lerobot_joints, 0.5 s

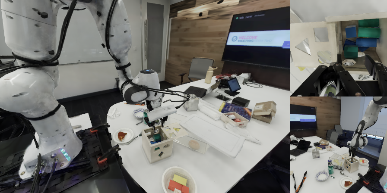R joints -11 18 -1 -150 -1 180 -87, 468 -95 186, 21 -5 -98, -94 26 -21, 47. Camera 126 -511 649, 46 77 -44, 86 -52 0
{"j1.pos": -11.2, "j2.pos": 18.2, "j3.pos": -0.8, "j4.pos": -150.1, "j5.pos": -1.2, "j6.pos": 179.7, "j7.pos": -86.7, "grip.pos": 53}

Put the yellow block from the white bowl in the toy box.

{"j1.pos": -18.2, "j2.pos": 18.8, "j3.pos": -2.5, "j4.pos": -144.2, "j5.pos": 3.7, "j6.pos": 169.3, "j7.pos": -81.9, "grip.pos": 53}
